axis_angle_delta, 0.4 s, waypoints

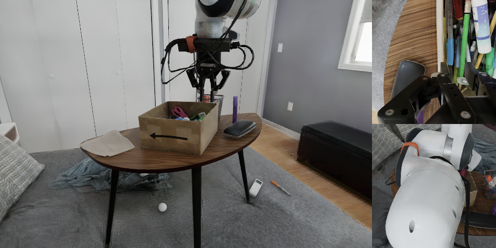R 599 189 146, 4 0 -100, 79 61 3, 30. Camera 27 603 285, 82 -48 -30, -51 -86 -2

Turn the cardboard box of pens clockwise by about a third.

position: -3.1 2.0 6.6; rotation: -0.09 1.00 -0.03 2.1; gripper: 3.6
